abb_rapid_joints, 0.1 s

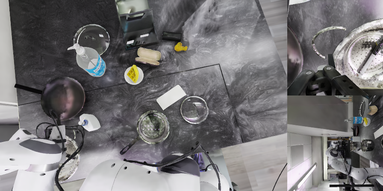R joints 21 24 44 -90 -14 109 -17, 344 560 210, -2 3 -100, -99 12 3, 64. Camera 364 145 935, 15 -2 -99, -23 -97 -2
MoveAbsJ [21.2,23.6,43.9,-90.5,-14.5,108.6,-17.4], vmax, fine, tool0;
g_MoveTo 64.0;

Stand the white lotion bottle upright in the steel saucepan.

MoveAbsJ [16.0,20.8,45.9,-91.0,-11.9,104.8,-32.2], vmax, fine, tool0;
g_MoveTo 64.4;
